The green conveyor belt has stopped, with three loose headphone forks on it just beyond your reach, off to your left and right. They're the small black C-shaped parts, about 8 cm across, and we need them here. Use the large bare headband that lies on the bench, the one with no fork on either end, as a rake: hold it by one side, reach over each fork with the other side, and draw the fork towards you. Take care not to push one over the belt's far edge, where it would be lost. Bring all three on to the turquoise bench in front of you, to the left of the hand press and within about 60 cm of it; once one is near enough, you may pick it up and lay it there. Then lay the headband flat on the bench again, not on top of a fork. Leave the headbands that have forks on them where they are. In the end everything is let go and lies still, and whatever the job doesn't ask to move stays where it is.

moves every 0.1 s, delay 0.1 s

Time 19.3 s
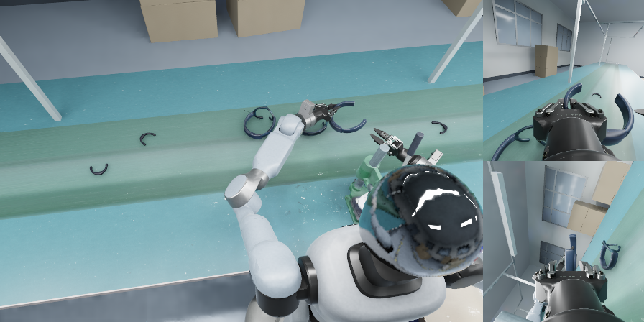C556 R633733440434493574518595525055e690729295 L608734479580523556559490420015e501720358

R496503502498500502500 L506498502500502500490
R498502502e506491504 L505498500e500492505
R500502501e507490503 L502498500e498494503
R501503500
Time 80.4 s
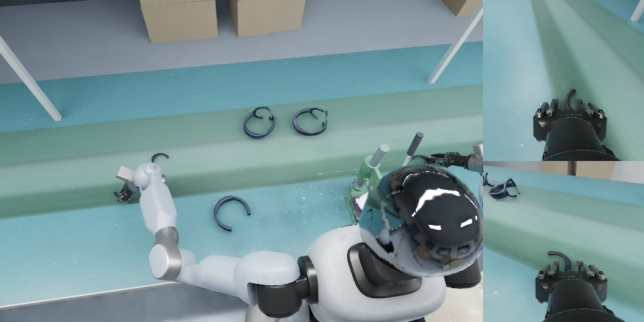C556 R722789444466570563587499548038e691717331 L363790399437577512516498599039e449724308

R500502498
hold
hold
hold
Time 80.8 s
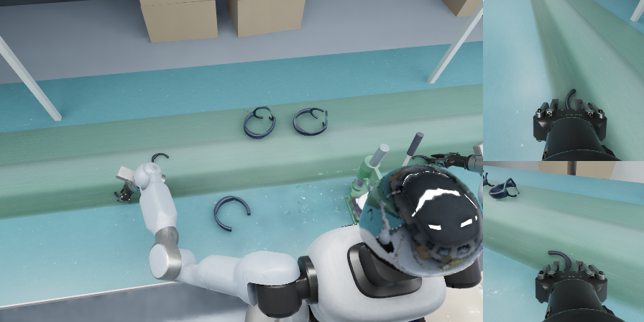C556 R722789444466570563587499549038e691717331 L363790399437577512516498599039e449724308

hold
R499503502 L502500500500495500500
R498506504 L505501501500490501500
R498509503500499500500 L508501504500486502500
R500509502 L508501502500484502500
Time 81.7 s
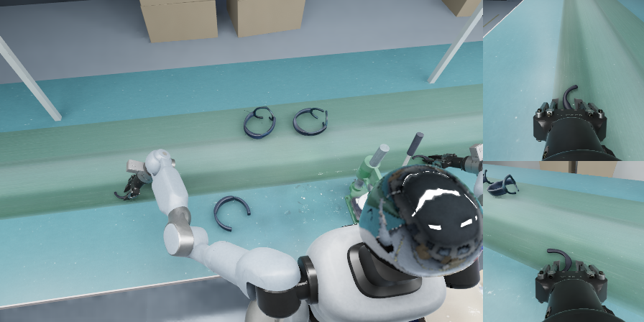C556 R721794445465570562587499549038e688717336 L368791400434575491484498599039e458724327

L502500497499490502500
L506501501500490501500
L502501498499494500500
L499502497499497500500
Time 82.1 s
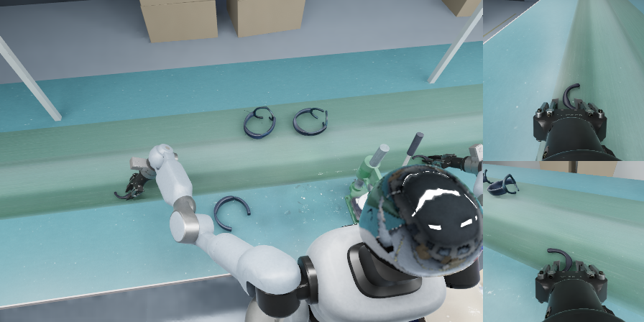C556 R721794445465570562587499549038e688717336 L370791400435574483472497596039e462721335

L498504498
L500505500500498501500
hold
hold
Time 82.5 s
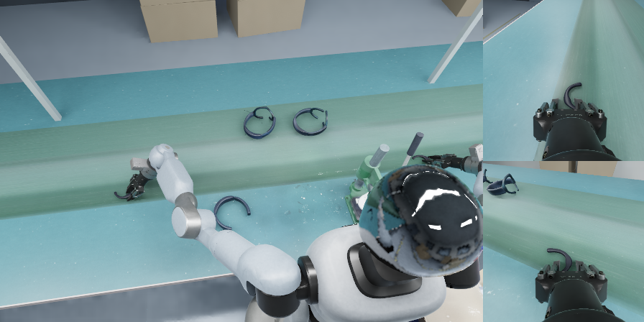C556 R721794445465570562587499549038e688717336 L370793399435574480469498595039e463719338

hold
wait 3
R501500500500499500495 L500499500500500500495
R501500500500499500495 L500499500500500500495
R499500499500500500492e500501498 L500499500500500500492
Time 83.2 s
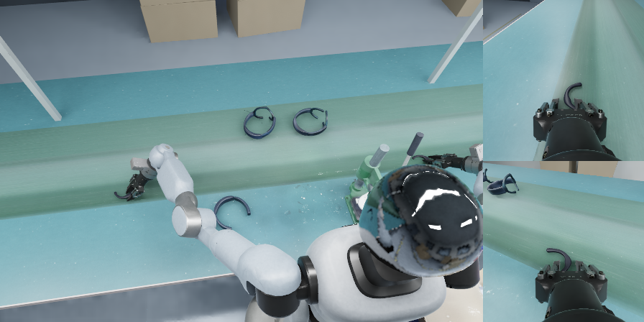C556 R722794445465570562587499550037e688716337 L370793399435573480469498595037e464719338

R498502499500500500492e501503496 L500500500499500500492
R500500500500500500492 L500500500499500500492
R501500500500500500492 L501501501500500500492
R500500499500500500492 L501501501500501500492
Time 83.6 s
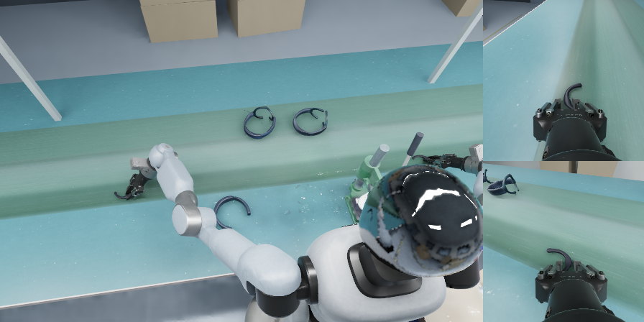C556 R722794445465570562587499550026e688716336 L369792399435573480468498595026e464718339

R500500500500500500492 L501501500500500500492
R500500500500500500492 L500501499500500499492
R500500500500500500492 L500501498500500499492
R500500500500500500492 L500501499500500500492
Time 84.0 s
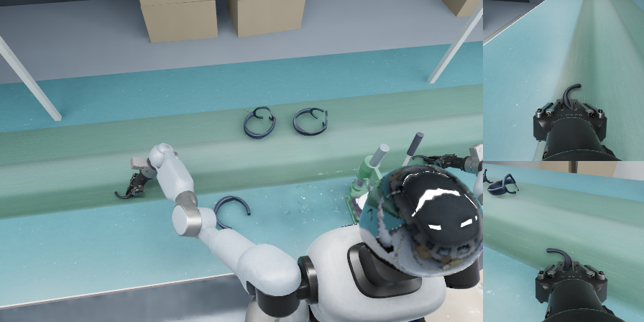C556 R722794445465570562587499550020e688716336 L369792400435573480469498595019e464718339

R500500500500500500495 L501501499500500500492
R500500500500500500506 L501501499500500500492
L501501499500500500495
L500501499500500500495
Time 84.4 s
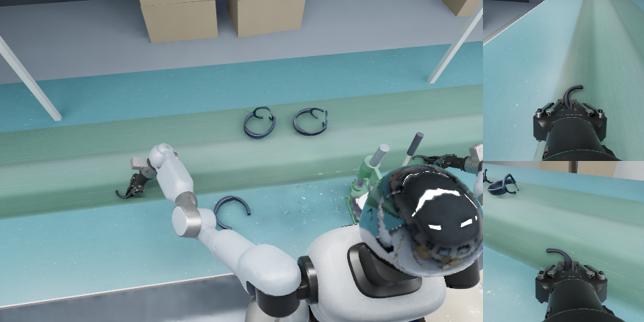C556 R722794445465570562587499550019e688716336 L369792400434573481469498595017e463719338

L500501499500500500506
hold
hold
hold
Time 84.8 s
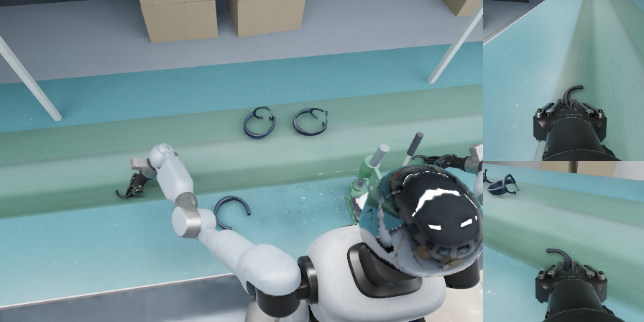C556 R722794445465570562587499550019e688716336 L369792400434573481469497595016e463719337

L502500501500501499500
L504500502500503499500
R500499500 L509500505500506500500
L512500508500508500500
L517500512500510500500
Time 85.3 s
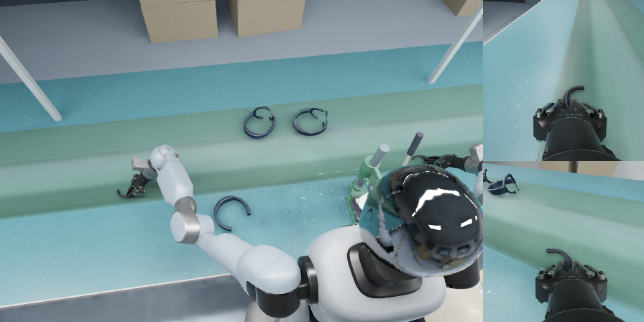C556 R722794445465570562587499550019e688717336 L371792399433573484475498597016e462723332

L521500515501512500500
R499497498 L522500515501512500500
R499496495 L523500515501512499500
R498496491 L523500516501512499500
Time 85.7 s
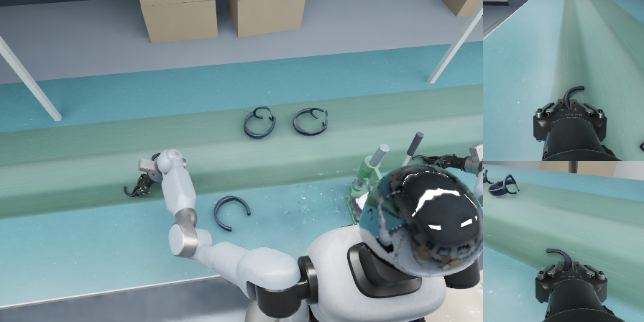C556 R721794444465570562587499549019e689717334 L377792402432573492487498599016e460728324

R496497489 L522500515501512500500
R493498487 L522500515500512500500
R492499487 L522500515500512500500
R500500500500500500500 L500500500500500500500
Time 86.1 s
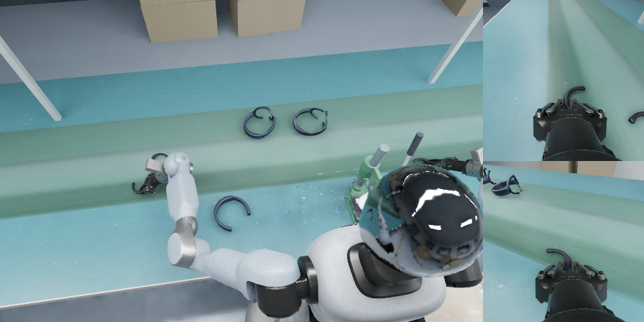C556 R720793440465570562587499549019e691720326 L383792405432573501500499600016e459731318

R500500500 L500500500500500500500
R498499500 L498500499
R499502496 L494500498
L494500498
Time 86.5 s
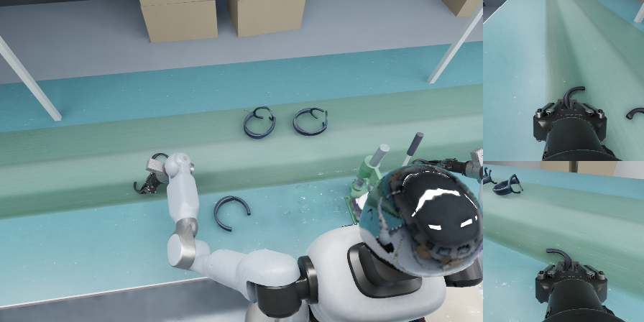C556 R719793439465570562587500549019e692720323 L384792406432573502501498600016e458731317

L495500498
L496500497
L496500498
R501497501 L496498498
R500494500 L496496498
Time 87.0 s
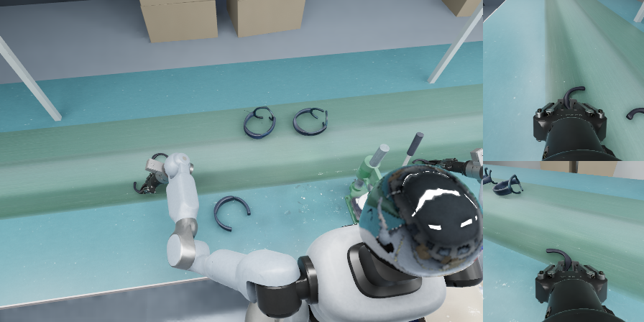C556 R719793439465570562587500549019e692720323 L384792406432574502501498600016e458731317

R500493500 L496496498
R500493500 L496496498
R499496500 L497496501
R499498500 L497496501
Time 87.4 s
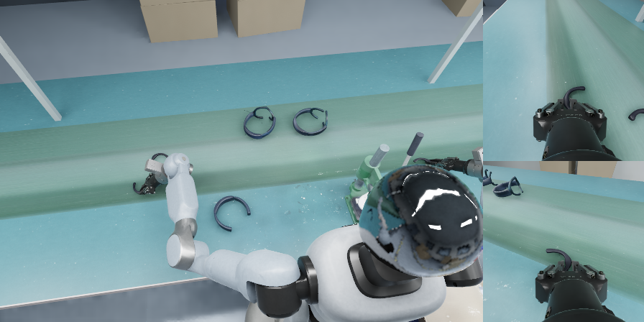C556 R719790439466570563587499549019e693720322 L384792405432574502501499600016e458731317

L498496501
L498496501
L498496502
L499497502
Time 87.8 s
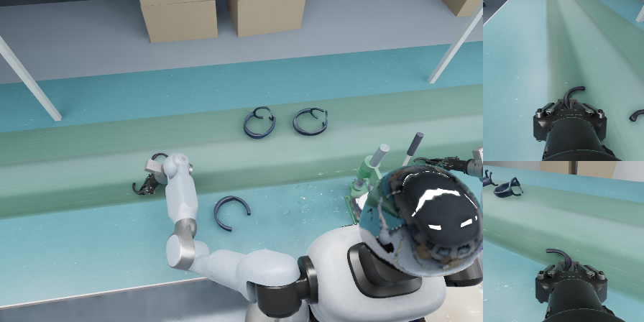C556 R719790439466570563587499549019e693720322 L383792404432573501501499600016e458731317

L499498502
L500498502
hold
hold
